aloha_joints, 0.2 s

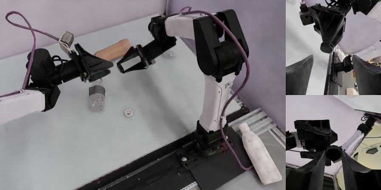R joints -3 108 75 -54 -66 62, 336 -152 176, 7 91 -41, -86 -15 -49, 29. L joints -32 116 69 44 51 -60, 339 -94 201, 11 -99 -2, -47 -7 88, 73. Camera -119 -2 700, 50 -25 -83, -44 -90 0
[-0.566, 2.017, 1.203, 0.768, 0.888, -1.041, 0.85, -0.047, 1.877, 1.309, -0.937, -1.147, 1.089, 0.34]

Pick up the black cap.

[-0.564, 2.012, 1.203, 0.774, 0.891, -1.042, 0.86, -0.051, 1.881, 1.346, -0.964, -1.232, 1.122, 0.00]
